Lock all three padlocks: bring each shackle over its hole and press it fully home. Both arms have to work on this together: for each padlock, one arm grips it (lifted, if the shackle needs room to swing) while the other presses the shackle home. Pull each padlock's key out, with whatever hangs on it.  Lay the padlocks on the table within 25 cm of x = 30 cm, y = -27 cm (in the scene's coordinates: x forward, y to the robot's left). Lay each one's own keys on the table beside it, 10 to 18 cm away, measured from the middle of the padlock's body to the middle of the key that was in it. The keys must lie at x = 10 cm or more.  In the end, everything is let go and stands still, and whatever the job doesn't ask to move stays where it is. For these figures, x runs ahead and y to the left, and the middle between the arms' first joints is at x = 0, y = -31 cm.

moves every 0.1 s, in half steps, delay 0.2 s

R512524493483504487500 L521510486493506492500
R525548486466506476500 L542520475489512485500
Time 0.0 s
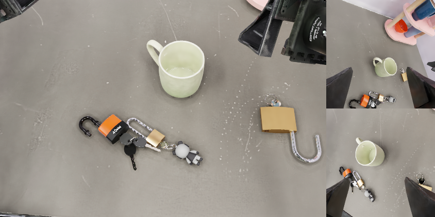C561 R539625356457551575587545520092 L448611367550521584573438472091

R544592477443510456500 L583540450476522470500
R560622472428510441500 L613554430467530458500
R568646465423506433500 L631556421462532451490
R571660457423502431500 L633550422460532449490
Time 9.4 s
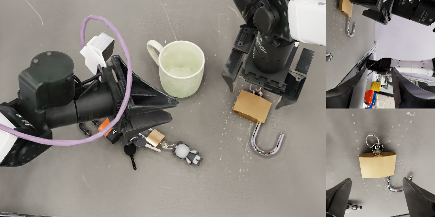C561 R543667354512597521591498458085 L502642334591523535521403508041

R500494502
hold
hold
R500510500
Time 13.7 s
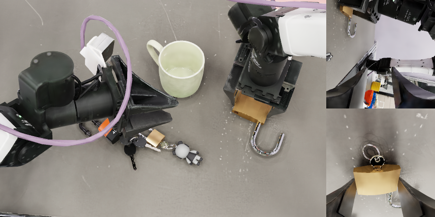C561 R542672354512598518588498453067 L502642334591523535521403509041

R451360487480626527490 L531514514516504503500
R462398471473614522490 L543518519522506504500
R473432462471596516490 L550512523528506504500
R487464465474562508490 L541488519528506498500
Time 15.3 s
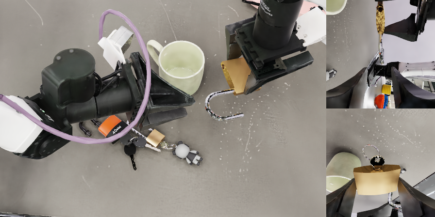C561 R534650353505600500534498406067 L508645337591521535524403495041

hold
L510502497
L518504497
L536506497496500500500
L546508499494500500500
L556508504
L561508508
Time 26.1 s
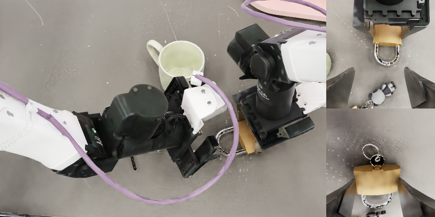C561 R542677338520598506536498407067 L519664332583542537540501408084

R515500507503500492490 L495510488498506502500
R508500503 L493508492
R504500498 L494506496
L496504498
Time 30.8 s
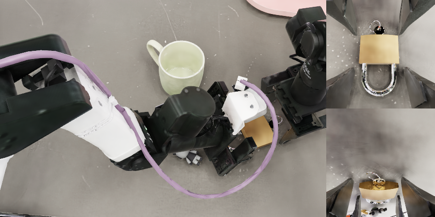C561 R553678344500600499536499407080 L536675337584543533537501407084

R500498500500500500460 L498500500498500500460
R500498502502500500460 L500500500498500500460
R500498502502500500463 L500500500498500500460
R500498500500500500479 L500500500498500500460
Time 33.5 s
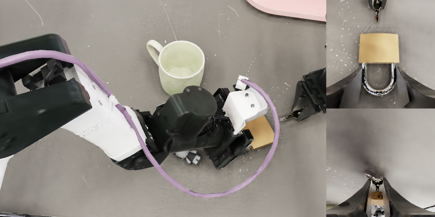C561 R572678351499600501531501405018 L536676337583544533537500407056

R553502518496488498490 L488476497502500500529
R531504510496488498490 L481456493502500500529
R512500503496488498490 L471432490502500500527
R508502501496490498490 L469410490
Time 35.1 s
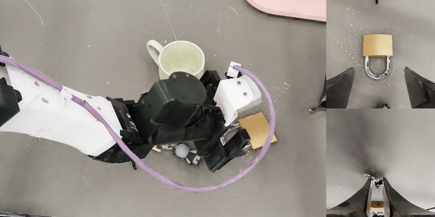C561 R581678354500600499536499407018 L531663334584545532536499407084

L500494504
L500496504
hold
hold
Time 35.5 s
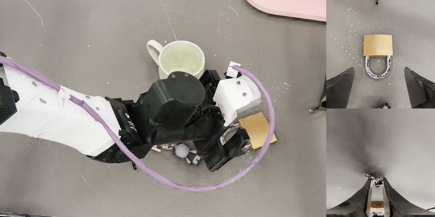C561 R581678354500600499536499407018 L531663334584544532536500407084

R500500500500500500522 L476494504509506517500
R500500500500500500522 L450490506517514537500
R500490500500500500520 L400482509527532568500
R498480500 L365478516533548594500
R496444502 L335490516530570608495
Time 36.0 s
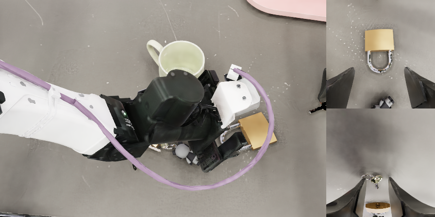C561 R582678354501600498536498407039 L525661334580552531530510405084

R496412504 L314516503518586619495
R488384505512486503500 L297552488498600616491
R478368502518470505500 L288570477480608612494
R453382493532432506500 L307572468466606591491
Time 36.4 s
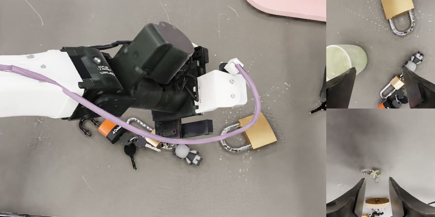C561 R582670355501600498538498407039 L501655342553582520486532406076

R431404493543400509500 L331574464457602571494
R409428492553374506500 L387566456459578547491
R405442493558362504500 L433552457466556528494
R408448503566358499500 L473528464475534512495
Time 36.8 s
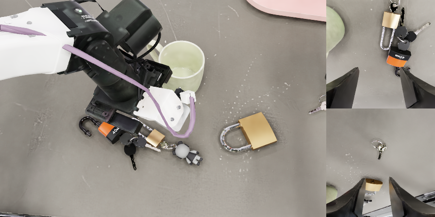C561 R574656353498599514573511432039 L477663342524597495443510418066

R409444512574356497500 L490518471480520505500
R407444521582356490500 L494516472482510505500
R405444523587356488500 L496516474482506505500
R406442525593360483500 L496516474482502505500
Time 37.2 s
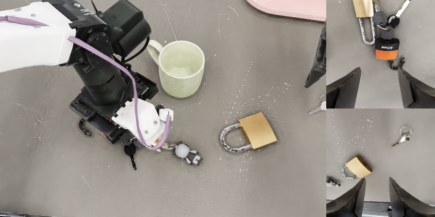C561 R564651351486594532597519487039 L476664341522597491435508424063

R406440527597362481500 L494516476482502505500
R404438527603366477500 L496514478484500505500
R400436527607368476500 L499506486490500503500
R398436527614372474500 L502498494
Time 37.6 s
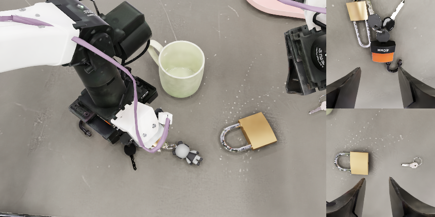C561 R553647350469581549585501553039 L475666339519597485434502425063

R398432527618376474500 L502496500
R396428525626382473500
R391420524633386475500
R389414520639390476500
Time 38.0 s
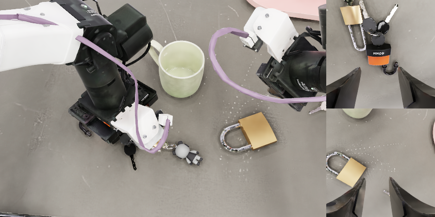C561 R542645350449565556540461582039 L475666338519597483434500425063

R389408518645394478500
R395404513641404484500
R398402507638412488500
R420410502606434497500
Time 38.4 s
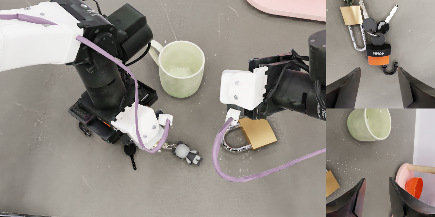C561 R529643352428543555490416553039 L475666338519597483434500425063

R439416494578452502500
R457422491555468508500
R469436486537476511500
R475454484525482510500
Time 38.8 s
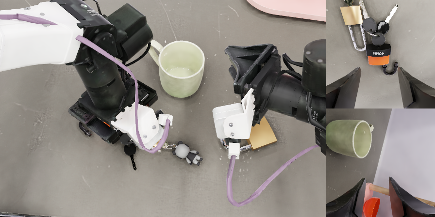C561 R523637354420530552479405522039 L475666338519597483434500425063

R477464484517484511500
R481470483515486509500
R483472485513486509500
R489476491511490507500
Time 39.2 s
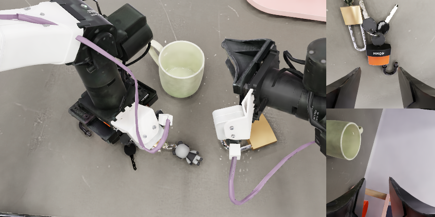C561 R522635353418527550479404517039 L475666338519597483434500425063

R494480494506494506500
R498486498
R502494500
hold
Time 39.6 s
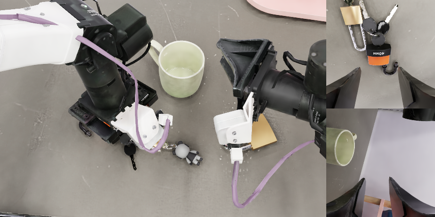C561 R520632352414522547481402512039 L475666338519597483434500425063

R502504502
R502504504
R502504504
R502504502
R502504502
R502504502
R502504504
R502504502
R502504502
hold
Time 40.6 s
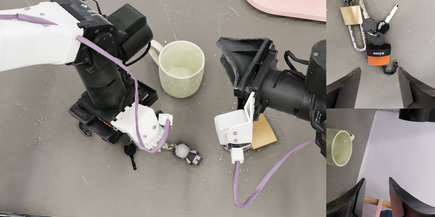C561 R520632351414522547482402511039 L475666338519597483434500425063

hold
hold
hold
hold
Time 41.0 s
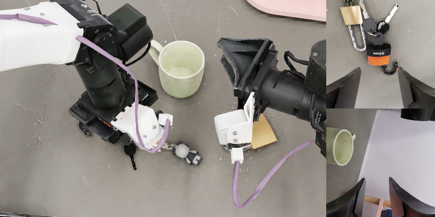C561 R520632352415522547481403512039 L475666338519597483434500425063

L500512500
L502526502
L502538500
L500548500
L500550498
L500548500
L500542500
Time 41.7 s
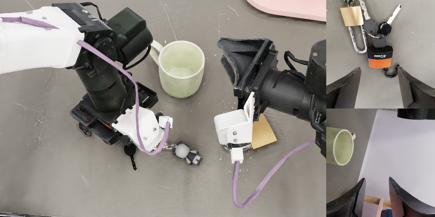C561 R520632352415522547481403512039 L475670338520597484434501425063

L500532500
L498530498
L498530496
L496534494
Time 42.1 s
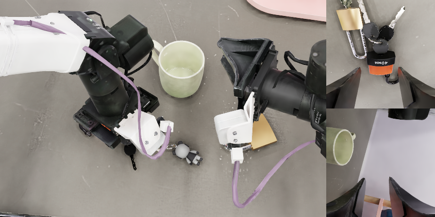C561 R520632352415522547481403512039 L476673339520597484434502425063

L495536492496502504500
L496530494496502504500
L496524494
L496520494
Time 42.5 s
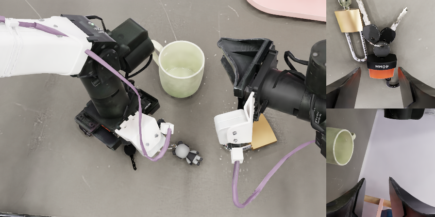C561 R520632352415522547481403512039 L476676339520597484434501425063

L494518494
L493518492
L493518492
L493516492
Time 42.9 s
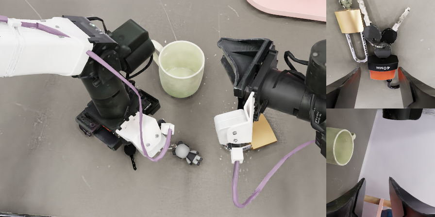C561 R520632352415522547481403512039 L476676339520597485434502425063

L496510496
hold
hold
hold
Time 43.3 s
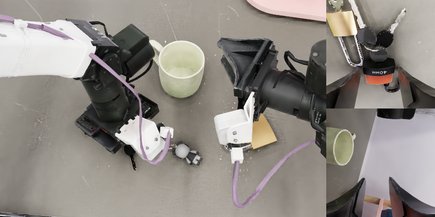C561 R520632352415522547481403512039 L475678338518597483434499425063

L500500500500500500460
L500500500500500500460
L500498500500500500460
L500498500500500500460
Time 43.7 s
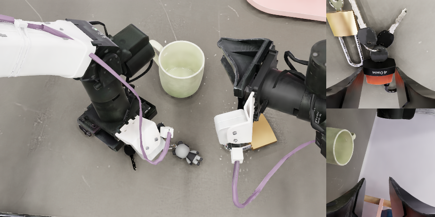C561 R520632352415522547481403512039 L475678338518597483434499425042

L500500500500500500460
L500500500500500500460
hold
L500498500
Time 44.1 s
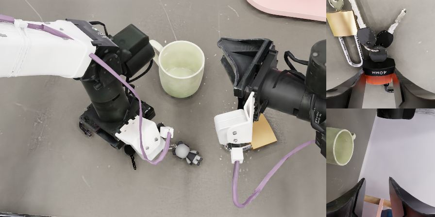C561 R520632352415522547481403512039 L475678338518597483434499425043

L500494500
L500488500
L500460500500498500490
L502432502500494500490
L499414508496462506490
L499402514495430510490
L495404518491394517490
L489414513486368523490
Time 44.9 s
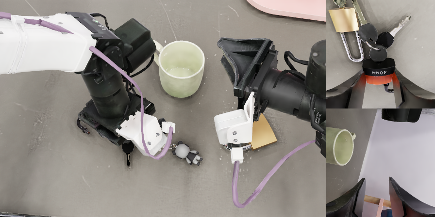C561 R520632352415522547481403512039 L476672339517597483441496419043

L481424509484350527490
L476432508480342529490
L474442506480338529490
L476446506480336527490
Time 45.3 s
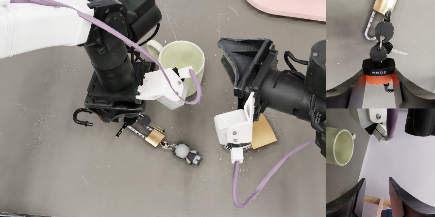C561 R520632352415522547481403512039 L475661343517598489498489401043

L478446506482334525490
L482444507484334523490
R490500499 L487446509486334523490
R482502495 L489446511487334521490
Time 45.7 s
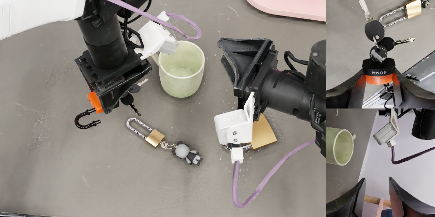C561 R520632352415522547481403512039 L472656345512599492567486427043

R449508486498502500500 L489450511489334521490
R422510481 L489452513491334519490
R400512477498508502500 L489450515495334516490
R397508483498512502500 L489444519499332516490
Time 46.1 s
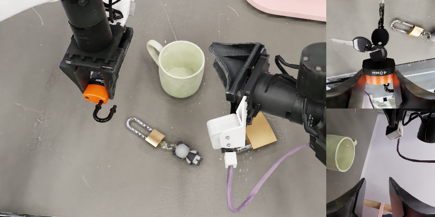C561 R512634348413524543480403513039 L470652346507600494600493494043

R405502493500518506500 L491440521505338514490
R412496498503520508500 L491436521509344511490
R442490506503520510500 L491442517509380507490
R471486512503518508500 L491450513508412503490
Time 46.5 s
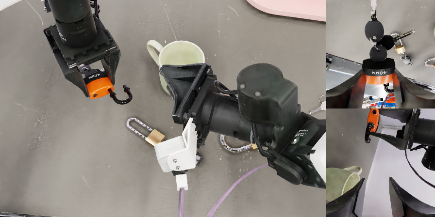C561 R494639342412527540478404516039 L469649348501600494578503562043

R497480518505516508500 L491462509506446502490
R505478518505514508500 L492466507506466502490
R503484512504510506500 L494468504506480500490
R503488508502506504500 L494468502508486499490
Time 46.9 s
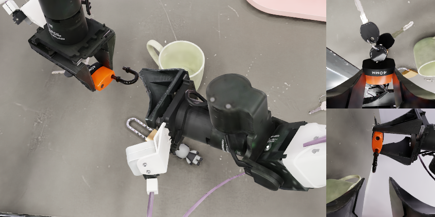C561 R489638342414525545480403516039 L469647349500600495554504584043

R503490508502504504500 L494466502508492497490
R503492508 L494466502508492497490
R502492506 L494470502506496498490
R502494506 L496476504506496498490
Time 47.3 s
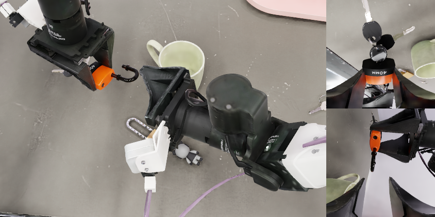C561 R489638342414524546482403516039 L469646349500600496551504586043

R502498504 L498488504
R500500504
L500504502
L502504502
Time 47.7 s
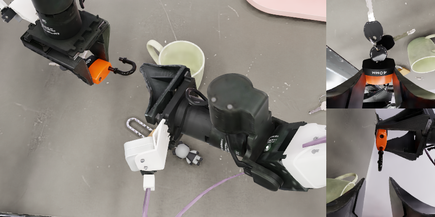C561 R490637343415522547483403515039 L468642350501600499549501587043

L502504502
L502504502
L500504502
L500504502
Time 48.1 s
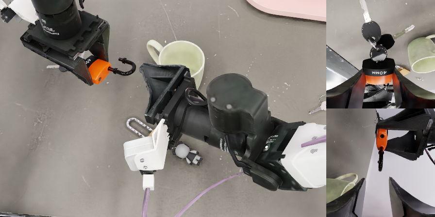C561 R489637343415523547483403516039 L468642350501600499549501587043

L502504502
L502504502
L502504502
R492498505
R484496507500502502500
R467500518500502504500
R454506525
R448510526487502509500
R449508522475504516500
R467500508442512536495
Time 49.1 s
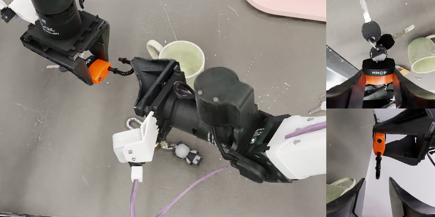C561 R483638347415522548484403517039 L468642350501600499549501587043

R482500499413520550495
R493506490386524562484
R499510488371526569487
R505510488363528572490
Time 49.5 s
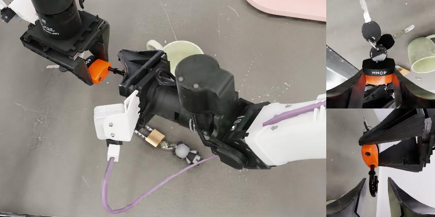C561 R479637350415519548506411545032 L468642350501600499549501587043

R507502485361528576500
R507500483359528576500
R504498478357526578500
R502494478357526578500
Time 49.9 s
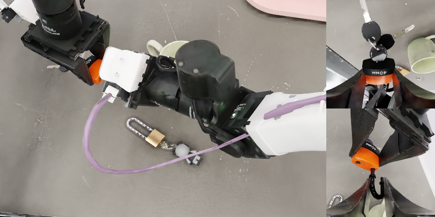C561 R479639350416520550540461583022 L468643350501600499549501587043

R502490476357526580500
R502484478359526580500
R502482478359526580500
R502484478367524576500
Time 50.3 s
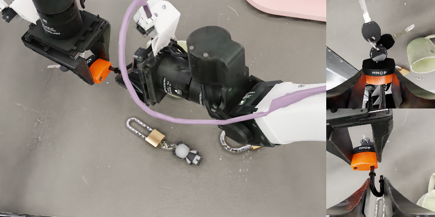C561 R480640349416521550554534577022 L468643350501600499549500587043

R500488478375522573500
R500496474388518564500
R502506474396514558500
R500508474417508546500
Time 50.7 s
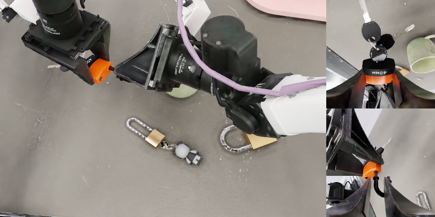C561 R481637351417520552541585533022 L468643350501600499549501587043

R500508474434504537500
R498508474458498523500
R498508472475494514500
R498510472486492507478 L502500504
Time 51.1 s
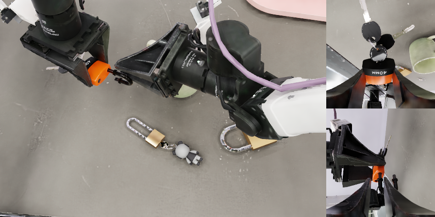C561 R482636351417521553524597499022 L468643349500600497549502587043

R498514472492490503478 L502500504
R498516472494490500487 L502500506
R500518476496492498500
R501518480498494496500 L498500496
